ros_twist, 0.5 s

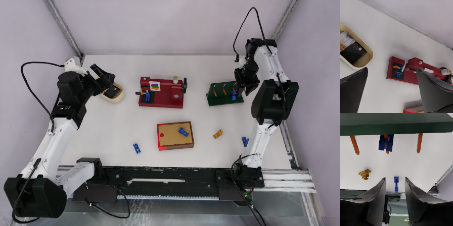R 370 -345 143, 2 1 -100, 12 -99 0, 28. L 344 273 259, 95 -9 -30, 8 -86 51, 82. Camera -147 -22 874, 48 2 -88, 2 -100 -1

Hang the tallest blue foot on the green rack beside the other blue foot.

right_twist: {linear: {x: -0.003, y: 0.003, z: 0.006}, angular: {x: 0.00, y: 0.00, z: 0.00}}
right_gripper: {position: 0.028}
left_twist: {linear: {x: 0.000, y: 0.000, z: 0.000}, angular: {x: 0.00, y: 0.00, z: 0.00}}
left_gripper: {position: 0.082}
